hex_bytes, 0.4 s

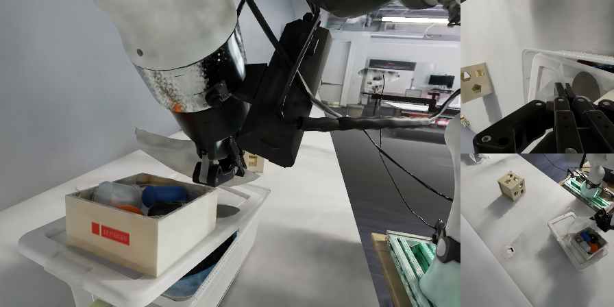R 19 133 375, 28 72 64, -29 70 -65, 4. Camera 341, 2 29 96, 100 -7 0

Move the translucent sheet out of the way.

6925C394A7F37E07F4FE8
